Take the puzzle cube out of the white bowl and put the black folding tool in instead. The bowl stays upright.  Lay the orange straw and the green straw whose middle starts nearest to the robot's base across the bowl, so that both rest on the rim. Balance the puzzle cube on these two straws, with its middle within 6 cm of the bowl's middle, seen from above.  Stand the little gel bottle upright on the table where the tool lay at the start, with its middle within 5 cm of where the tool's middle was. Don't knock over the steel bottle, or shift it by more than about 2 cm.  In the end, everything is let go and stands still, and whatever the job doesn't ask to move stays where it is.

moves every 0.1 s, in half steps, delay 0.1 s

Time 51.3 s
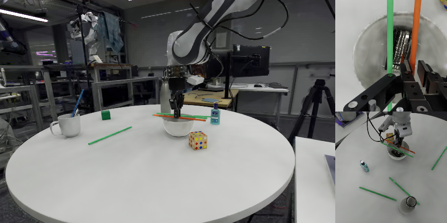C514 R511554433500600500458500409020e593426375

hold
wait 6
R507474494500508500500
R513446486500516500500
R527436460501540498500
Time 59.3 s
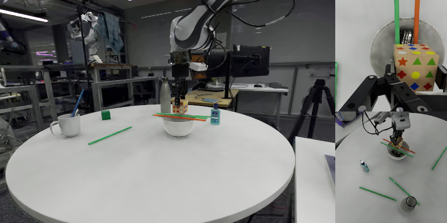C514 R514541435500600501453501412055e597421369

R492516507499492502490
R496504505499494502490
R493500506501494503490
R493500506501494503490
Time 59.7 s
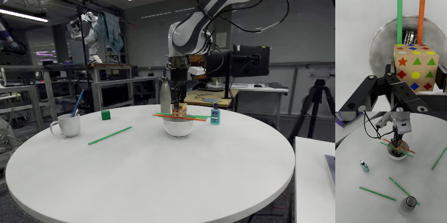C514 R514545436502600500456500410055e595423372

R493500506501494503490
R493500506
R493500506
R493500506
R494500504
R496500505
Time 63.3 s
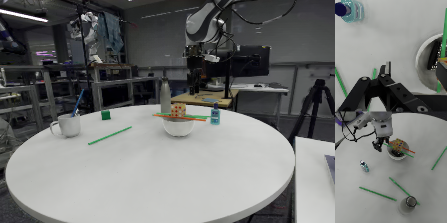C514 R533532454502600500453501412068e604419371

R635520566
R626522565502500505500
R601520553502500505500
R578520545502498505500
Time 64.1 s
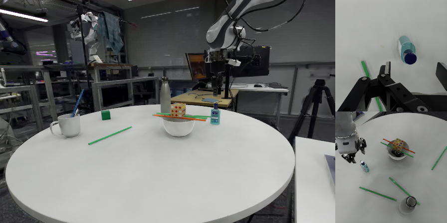C514 R567537473503600498449500414068e611419376

R493504497504496506500
R493504497504496506500
R495504496503496503500
R498502495
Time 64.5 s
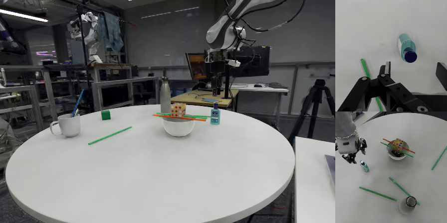C514 R566538473501600499450500413068e611419376

R500498496
R500496496
R502494496
R503494497
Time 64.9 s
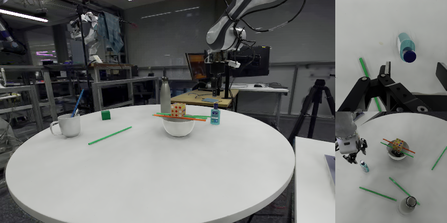C514 R565538473501600500451500413068e611419376

R503494497
R503496499
hold
hold
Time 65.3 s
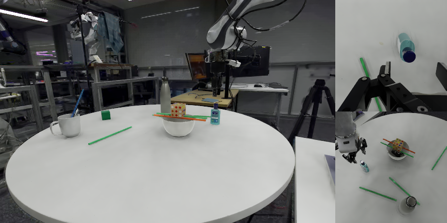C514 R566538472501600500451500413068e611419376

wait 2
R497530505
R495560511
R495596511
R494622513500502500500
R494618513
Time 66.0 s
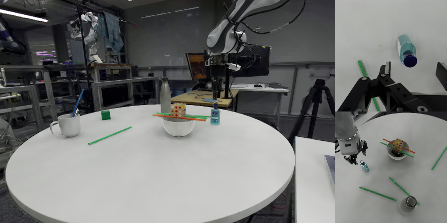C514 R566544472501600500451500413068e610420378

R494600513
R496570509
R498548504
R497526503
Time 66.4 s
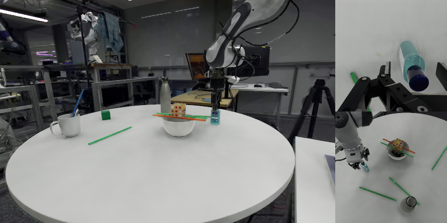C514 R566558472501600500450500413068e607425384

R497516503
R496510505
R495508506
R496508505
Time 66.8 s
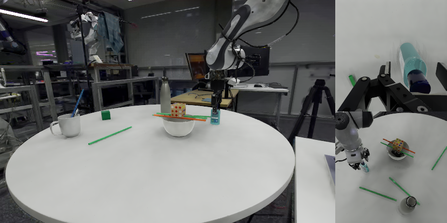C514 R566560472501600500450500413068e606426385

R496508505
R496508505
R496508505
R497506503
R497504503
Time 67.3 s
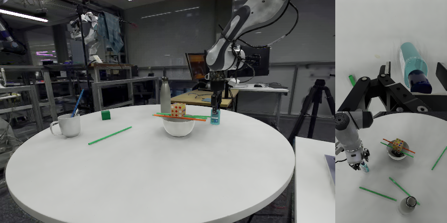C514 R566560472501600500450500413068e606426385

R497500503
R497498503
R496498505
R497498503
R498498504
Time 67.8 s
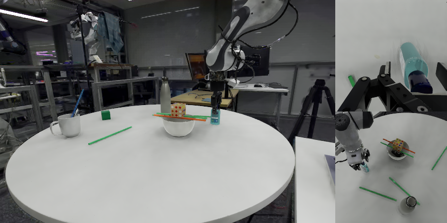C514 R566561472501600500450500413068e606426385

hold
hold
hold
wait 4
R501498498497500501460
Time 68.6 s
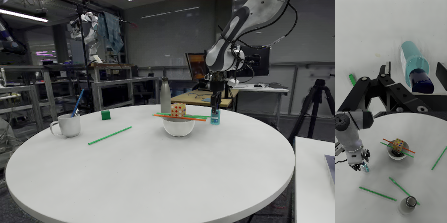C514 R566561473501600500450501413068e606426386

R501498498497500501460
R501500498498500499460
R503500499500500500460
R503500499500500500460
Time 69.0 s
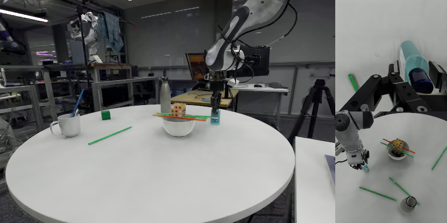C514 R565561472500600500450500413042e606426386

R503500499500500500464
R503500499500500500469
R503500499500500500469
R503500499500500500469
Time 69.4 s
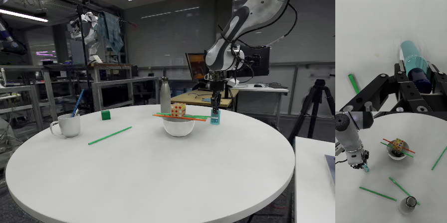C514 R566561472500600500450500413031e606426385

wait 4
R503468493
R505438485500498500490
R495406454500492500490
R484382424502486501490
R468380382503478499490
R461388350503472499490
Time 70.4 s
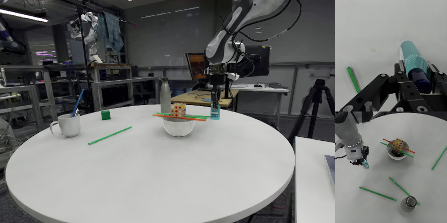C514 R563551468500600498453498412031e608422380

R449404333503466497490
R442416330503464497490
R429426339505462498490
R418434352505460498490
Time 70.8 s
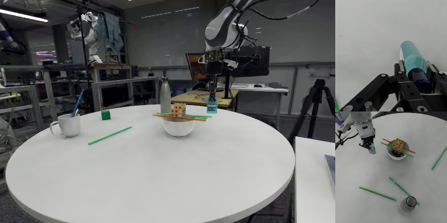C514 R552538447499600497468497405031e612414364

R402442369505460498490
R390448385505458498490
R373460407505460498490
R360466427504460500490
